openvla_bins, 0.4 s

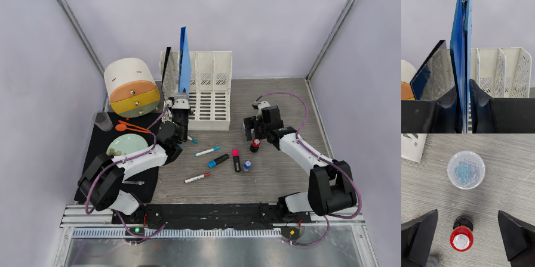R 251 -10 998, -15 -22 96, 97 -23 10, 84. L -67 -160 821, 3 -99 16, 100 2 -3, 7. Camera 963, -3 -50 -87

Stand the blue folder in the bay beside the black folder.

128 128 128 128 128 128 244 129 132 150 122 131 128 0
